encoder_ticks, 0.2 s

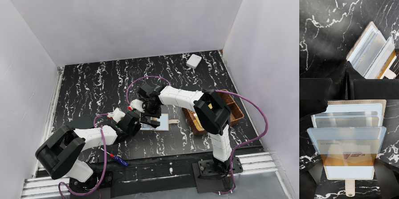R joints 44 114 83 -47 -12 -36, 274 -20 38, -1 28 -96, 99 -14 -5, 85. L joints -48 88 33 1 -20 -83, 252 67 18, 63 -19 -76, 49 -67 57, 0. Camera -143 26 891, 54 -4 -84, -10 -99 -2
2552,3349,2994,1510,1910,1638,85,1505,3047,2428,2061,1817,1099,0

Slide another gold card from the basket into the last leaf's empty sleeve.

2547,3331,2961,1548,1890,1625,81,1510,3059,2430,2048,1819,1103,0
